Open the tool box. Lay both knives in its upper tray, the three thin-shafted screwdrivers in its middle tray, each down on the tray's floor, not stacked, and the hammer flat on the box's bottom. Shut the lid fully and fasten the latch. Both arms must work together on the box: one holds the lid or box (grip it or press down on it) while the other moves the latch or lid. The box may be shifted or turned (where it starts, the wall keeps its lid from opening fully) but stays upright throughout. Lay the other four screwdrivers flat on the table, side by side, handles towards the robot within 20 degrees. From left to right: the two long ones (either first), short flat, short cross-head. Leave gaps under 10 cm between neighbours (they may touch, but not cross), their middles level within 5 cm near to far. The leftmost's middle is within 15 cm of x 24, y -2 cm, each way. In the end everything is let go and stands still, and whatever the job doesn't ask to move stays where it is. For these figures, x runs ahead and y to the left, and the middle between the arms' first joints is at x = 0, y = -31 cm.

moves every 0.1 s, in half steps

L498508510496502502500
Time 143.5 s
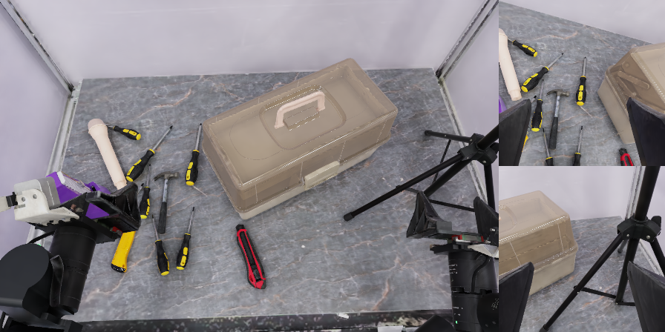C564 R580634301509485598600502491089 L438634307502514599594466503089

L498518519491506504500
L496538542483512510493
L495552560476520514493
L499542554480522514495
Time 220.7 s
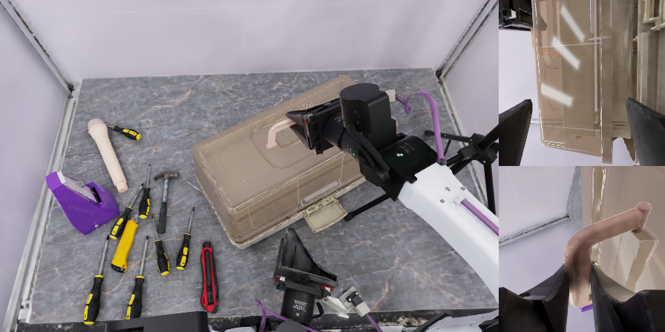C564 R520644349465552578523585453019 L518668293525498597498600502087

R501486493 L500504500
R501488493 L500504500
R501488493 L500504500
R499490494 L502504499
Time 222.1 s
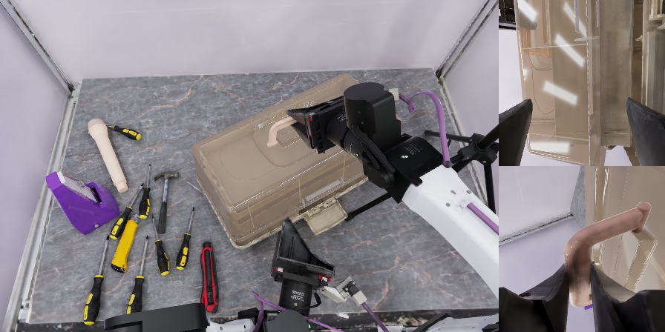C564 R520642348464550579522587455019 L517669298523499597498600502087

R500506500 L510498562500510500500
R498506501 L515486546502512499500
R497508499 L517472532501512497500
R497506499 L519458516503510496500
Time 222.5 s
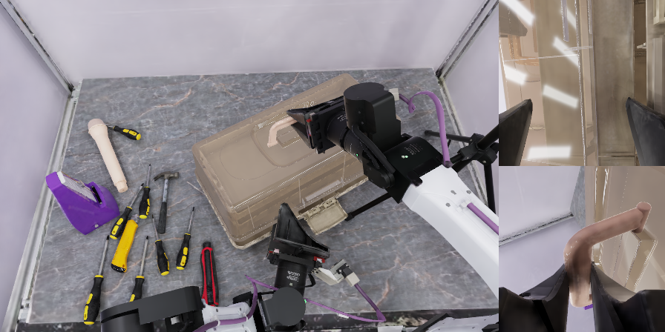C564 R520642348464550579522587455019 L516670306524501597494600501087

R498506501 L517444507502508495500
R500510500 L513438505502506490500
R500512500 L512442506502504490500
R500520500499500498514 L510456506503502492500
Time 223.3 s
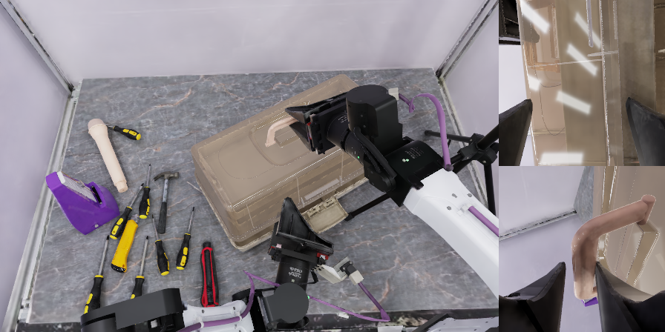C564 R520641347462547580522588459029 L517665306526501596494600500087

R542542435491504495500 L507468505503502492500
R549524426488504494500 L506468504504502489500
R551518422486506493500 L504470505503502492500
R551574425466506485500 L504466505504502489500
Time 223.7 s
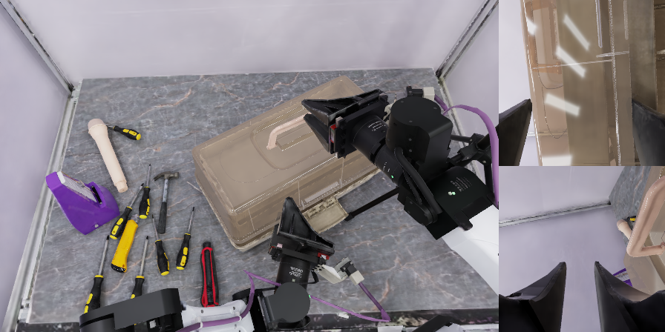C564 R525618336457525587512597478028 L518665306527502596493600500088

R536642454450506475500 L504466505504502489500
R522688481439506469500 L502464504506500488500
R513706496436506468500 L502464504506500488500
R513704498436506468500 L504466503506500488500
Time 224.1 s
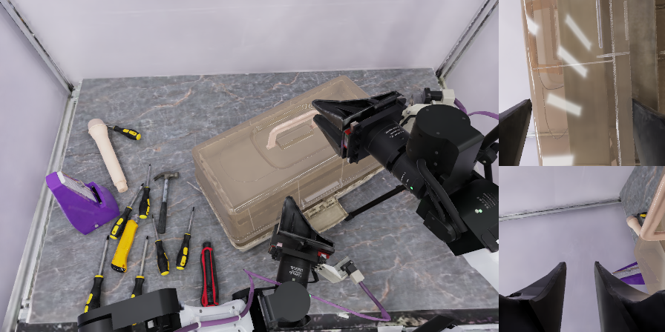C564 R527614332456522587511597481028 L518664307527502596494600500088

R513698500439508469500 L504470503504500489500
R513698500439508469500 L504480500503502492500
R514688498441508470500 L505490497
R517658490450506475500 L505498496
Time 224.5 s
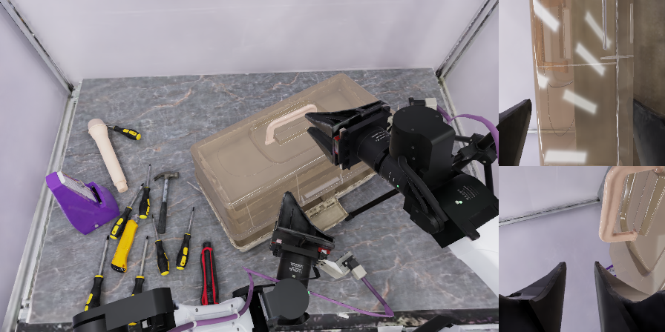C564 R526628334458537583517593467028 L517661307526500597498600501088

R537596462468504475500 L506498495503504501500
R554538441483500477500 L505496496503506501500
R555504438493498481500 L505498496504506503500
R566496435505488473500 L505496496506508504500
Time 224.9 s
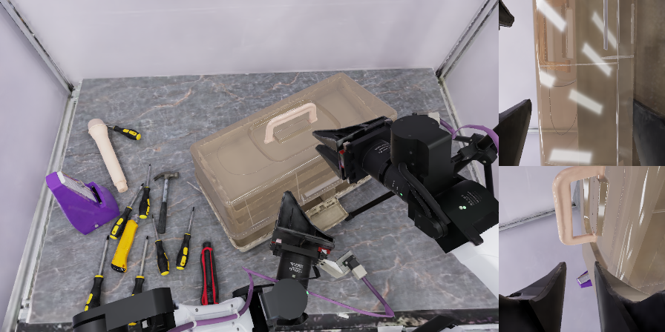C564 R532633330462545581522589461028 L517659308526498597499600502088

R572512437511480464500 L505492496509512505500
R577540439513474454494 L505492496510514506500
R576550437513468449494 L505494496511518508500
R566550435517462448493 L504498494510518511500
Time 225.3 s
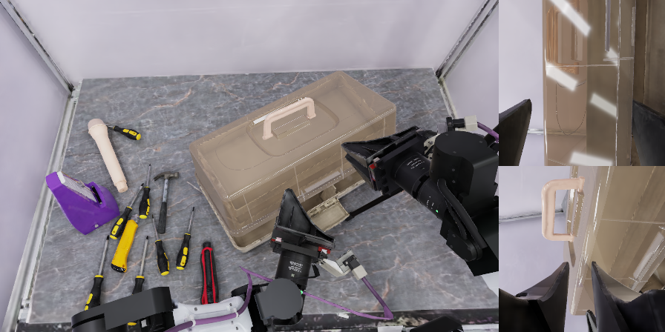C564 R544635324465543584538588471022 L518656308529494596499600507088

R560546436519460447500 L504500494510518511500
R541558443519458447500 L504500494510518511500
R526568448519456447500 L502502495510518511500
R508578456519456447500 L502504495510518511500
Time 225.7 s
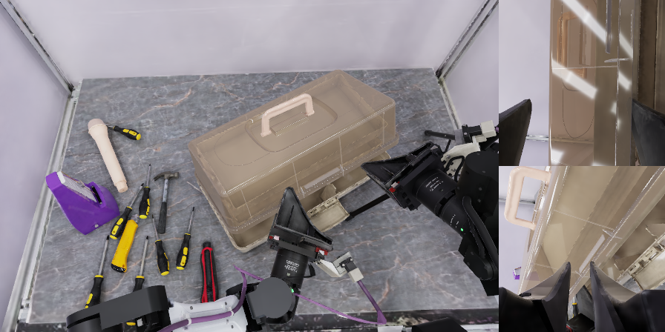C564 R552642318463542583560579486019 L518654308534490594498599512088

R501578464522458449500 L502504495510516511500
R497570470527458449494 L504504494510516511500
R497566475532460451494 L504504494510516511500
R499560479532460451493 L503504492510516511500
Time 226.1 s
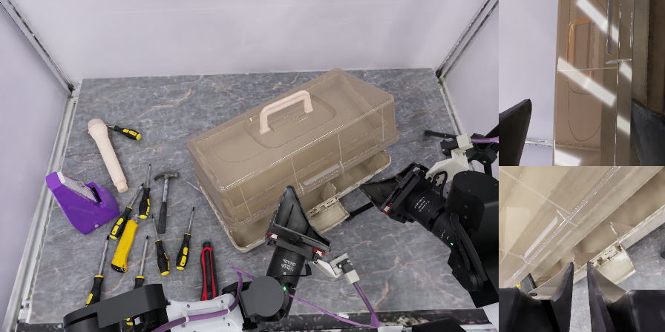C564 R554654315461543581576565503014 L517652308538486592497599516088

R497560479533460453500 L501504493509518509500
R494560478532460451500 L503506492509518509500
R492560479533460453500 L503506492507516510500
R492560479533460453500 L503508492507514510500
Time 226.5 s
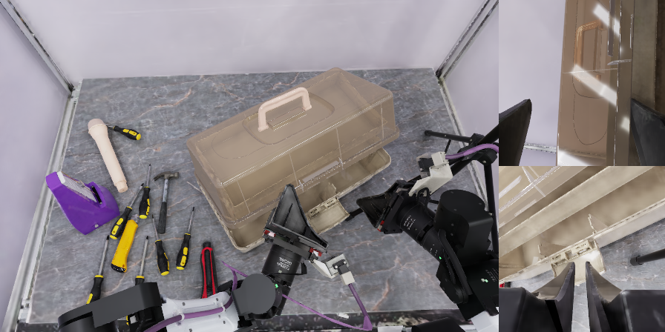C564 R554665312457541580586546522011 L517650309542483589496598520088

R494558483533462453500 L505510491504514509500
R487546495532464456500 L505514491504512509500
R478534506529466459500 L505516491502510508500
R467518524526470466495 L504518489502510508500
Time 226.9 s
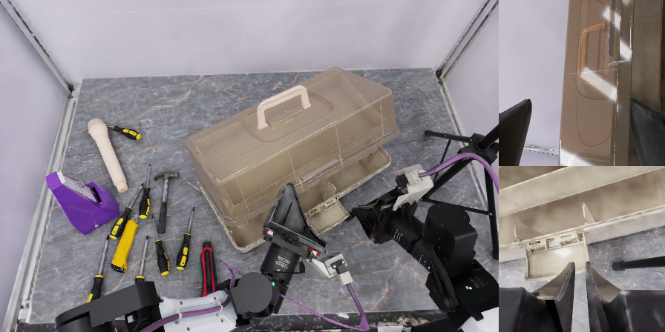C564 R552672311453539579588526540010 L517649309543482588496597522088

R464510537523476469495 L504520489499510507500
R462510545518480472500 L505518491499508507500
R462502549518482473500 L502514495
R462490551522484476500 L499510498
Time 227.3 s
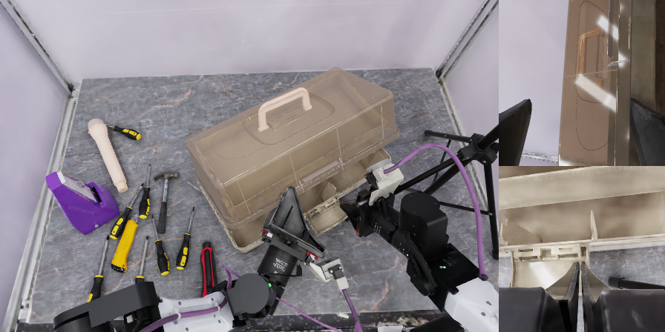C564 R547679317450543575586514549003 L517651308548482586495597523088

R461474554525486479500 L498508501
R467478547524488484496 L498506501
R475492536519490489500 L496506502
R485508525514494491500 L496506502
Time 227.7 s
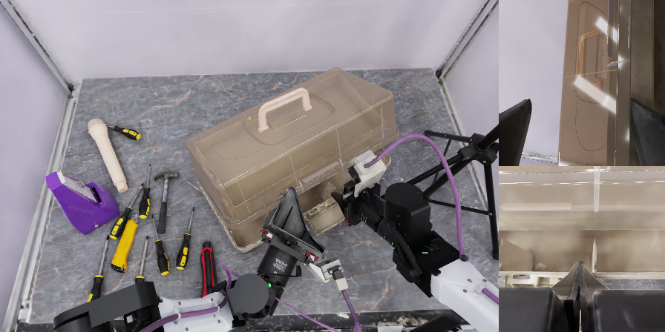C564 R543679323449540576584505553000 L518651308548482586494597523088

R490520516510494493500 L498504501
R492522506506496495500 L498504501
R494526501504496494500 L498504501
R496528495501496493500 L498504501
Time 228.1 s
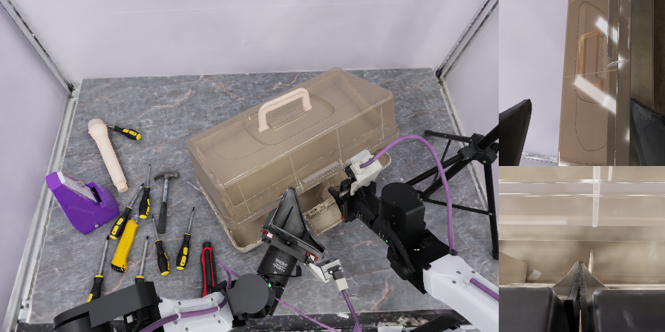C564 R542681326449537578584502554000 L518651308548482586494597523088

R495534494499496494500 L496504502
R497538490497496493500 L498504501
R498538487494496492500 L498504501
R499542485491496491500 L498504501
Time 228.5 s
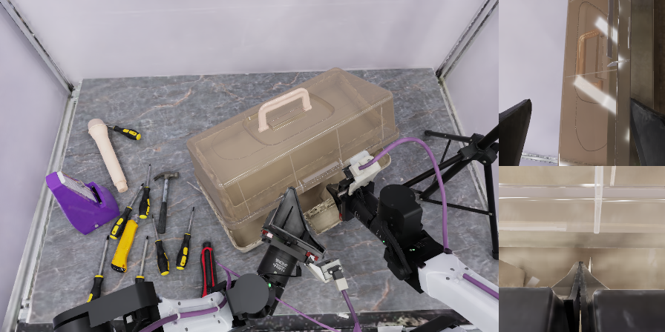C564 R541681327449533579584501554000 L518651308548483586494597523088

R501548484489496490500 L498504501
R502548481489496490500 L498504501
R503546479486496489500
R504546476486496489500
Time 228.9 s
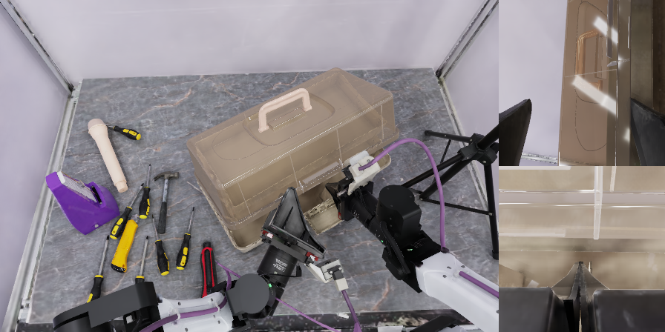C564 R541681328449531580584501554000 L518651308548483586494597523088

R504546476485496487500
R504546476485496487500
R504546476485496487500
R504546476483496488500
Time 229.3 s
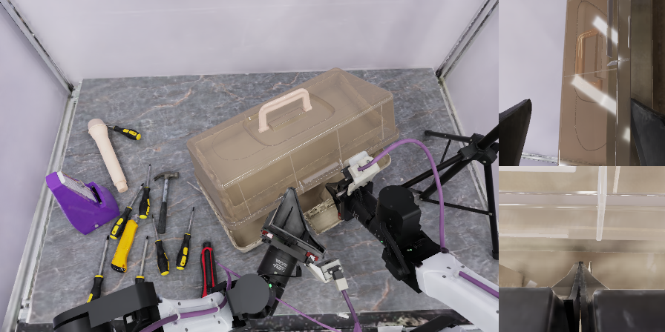C564 R541681328449531580584500554000 L517651308548483586493597523088

R504546476484496490500
R505544478482496491500
R505544478483498493500
R505544478481498493500
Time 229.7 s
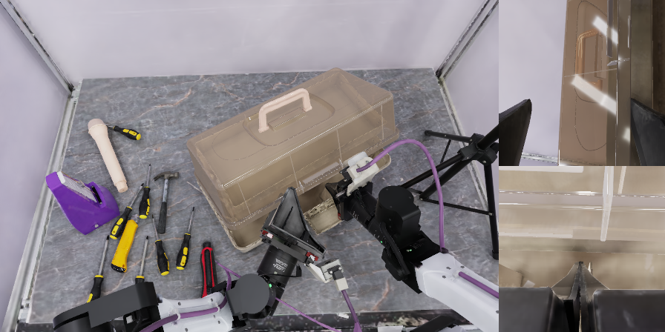C564 R540681328449531580584499554000 L517651308548483586493597523088

R507538477481498493500
R507530477481498493500
R508510474481498493500
R509488473483498493500
R511470472483498493500
R510454475487498495500
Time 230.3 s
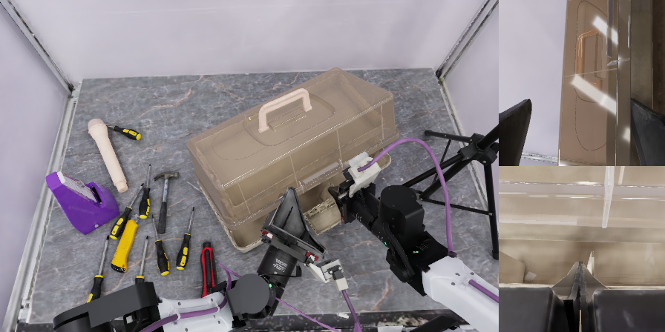C564 R542680325450537578584499555000 L517651308548483586493597523088

R520444464492498497500
R529436455
R539428443
R544424439504498505500
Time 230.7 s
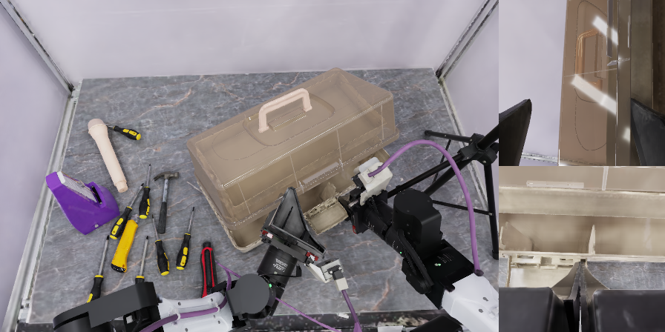C564 R546675317450541576584499555000 L517651308548483586493597523088

R534438455504498505500
R522418467
R511396481
R499354503502496504500
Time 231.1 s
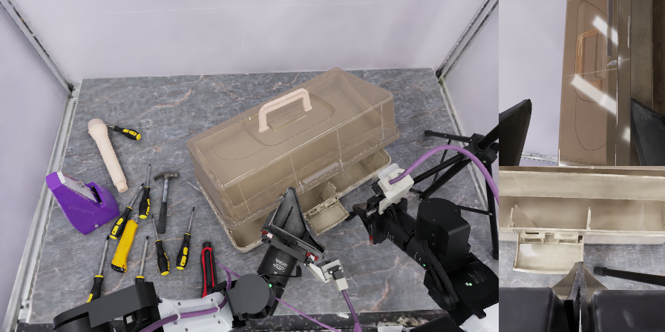C564 R551667311451543576584500555000 L517651308548483586493597523088

R490324516506498504500
R473324537504498505500
R462344551
R453364564
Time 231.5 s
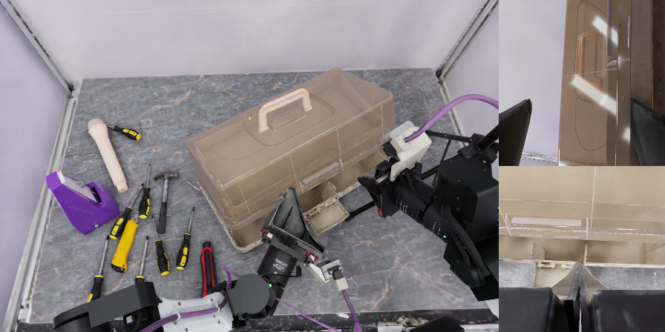C564 R547644318449543575583500556000 L517651308548483586493597523088

R448366572501502502500
R447370579504504503500
R448368580507506505500
R451396579506506508500
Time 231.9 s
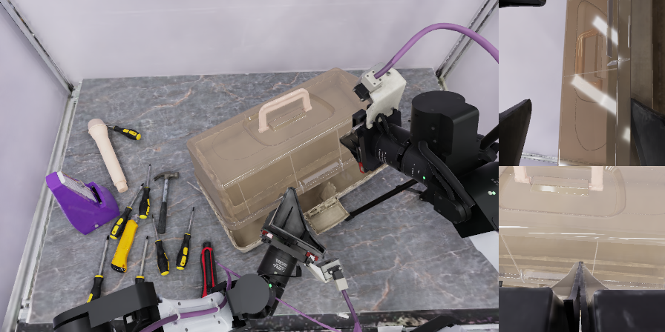C564 R537631331449547573582499558000 L517651308548483586494597523088

R454428575503506507500
R465450557503506507500
R463456557503506507500
R462450560507506510500
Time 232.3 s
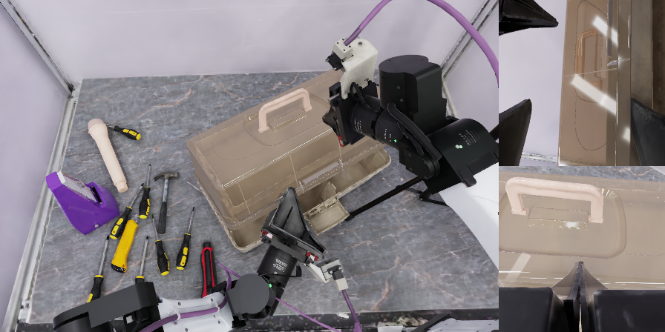C564 R530631341451551571582499557000 L517651308548483586494597523088

R462442560510506511500
R467446556510506511500
R473450546510506511500
R477446540511504510500
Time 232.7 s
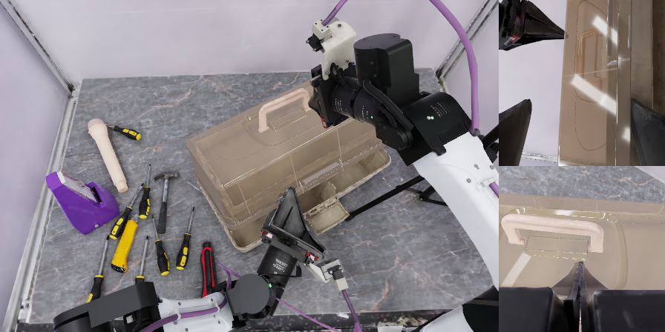C564 R525631349452553570582499557000 L517651308547483586494597523088

R479444535511504510500
R481444529511504510500
R484444523512504512500
R489446519512504512500
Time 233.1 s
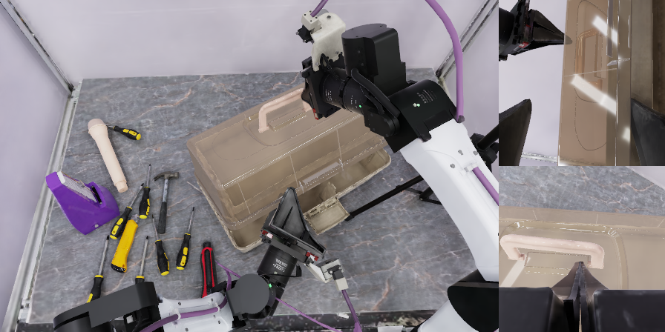C564 R522632353452553570582499557000 L517651308547483586494597523088

R492446520511504513500
R489442523512504512500
R487444524512504512500
R491448518510504511500
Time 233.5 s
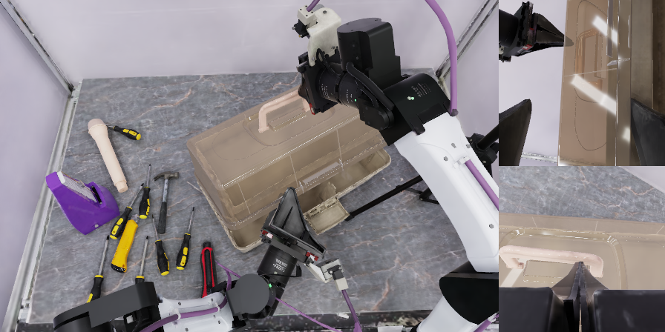C564 R521631356452553570582499557000 L517651308547483586494597523088

R494448510510504511500
R496444506512504512500
R497444504512504512500
R498442505513504514500
